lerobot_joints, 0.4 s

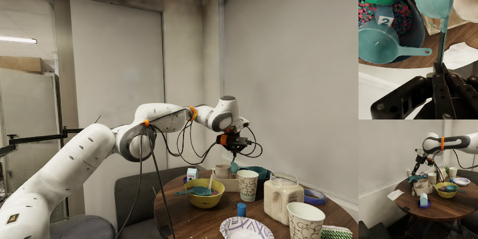R joints 7 45 -1 -50 16 120 -33, 852 155 152, 39 28 -88, -58 81 0, 4. Camera 181 -563 406, 43 90 -6, 90 -43 -2
{"j1.pos": 7.2, "j2.pos": 45.3, "j3.pos": -0.5, "j4.pos": -49.7, "j5.pos": 16.0, "j6.pos": 120.2, "j7.pos": -32.8, "grip.pos": 4}

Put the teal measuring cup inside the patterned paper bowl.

{"j1.pos": 1.0, "j2.pos": 32.6, "j3.pos": 0.6, "j4.pos": -59.5, "j5.pos": 22.2, "j6.pos": 117.3, "j7.pos": -28.7, "grip.pos": 0}
